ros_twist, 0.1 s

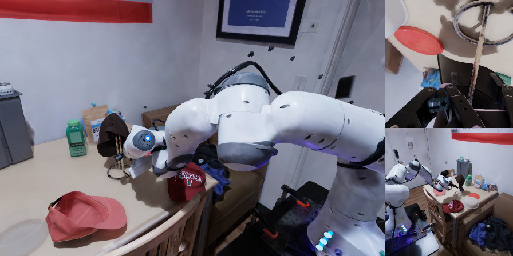R 769 288 139, 78 -15 -61, 0 97 -24, 43. Camera -54 625 691, 68 -59 -43, -63 -77 7

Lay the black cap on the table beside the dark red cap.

twist: {linear: {x: -0.040, y: -0.038, z: 0.066}, angular: {x: -0.39, y: -0.21, z: 0.35}}
gripper: {position: 0.042}
